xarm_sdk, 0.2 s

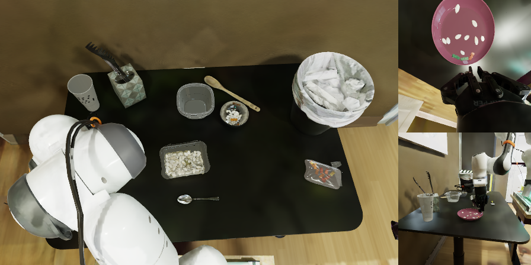R 390 339 72, -8 -5 -100, -65 -76 9, 23. Camera 33 -48 1137, 45 0 -89, 1 -100 0
arm.set_servo_cartesian([389.6, 339.5, 71.5, 174.8, 1.6, -40.5])
arm.set_gripper_position(219)

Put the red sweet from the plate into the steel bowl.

arm.set_servo_cartesian([393.9, 337.2, 77.1, 176.0, 0.1, -40.4])
arm.set_gripper_position(217)
